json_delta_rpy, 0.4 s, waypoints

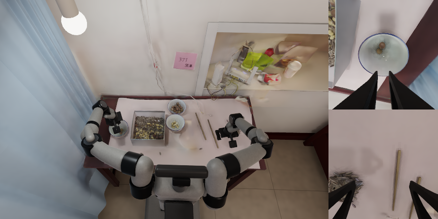R 390 -332 84, 0 -1 -100, -21 98 -1, 89. L 437 393 156, 7 2 -100, -37 93 -1, 18. Camera -195 47 1300, 55 2 -83, 3 -100 -1

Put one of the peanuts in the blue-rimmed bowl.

{"right": {"position": {"x": 0.2, "y": 0.0, "z": 0.1}}, "left": {"position": {"x": 86.3, "y": -104.8, "z": -14.3}, "rotation": {"roll": -0.4, "pitch": -5.1, "yaw": 5.9}}}
